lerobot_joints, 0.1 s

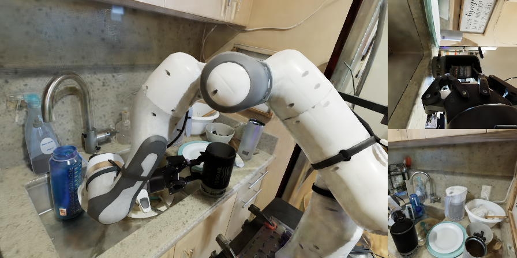R joints 26 51 9 -99 -44 56 -107, 389 46 264, -36 -93 10, 5 9 99, 62. Camera 30 502 687, 59 -69 -42, -71 -69 13
{"j1.pos": 25.8, "j2.pos": 51.3, "j3.pos": 9.3, "j4.pos": -99.1, "j5.pos": -44.4, "j6.pos": 55.9, "j7.pos": -106.6, "grip.pos": 70}

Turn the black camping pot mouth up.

{"j1.pos": 26.0, "j2.pos": 53.4, "j3.pos": 9.0, "j4.pos": -96.8, "j5.pos": -44.0, "j6.pos": 55.3, "j7.pos": -105.5, "grip.pos": 24}
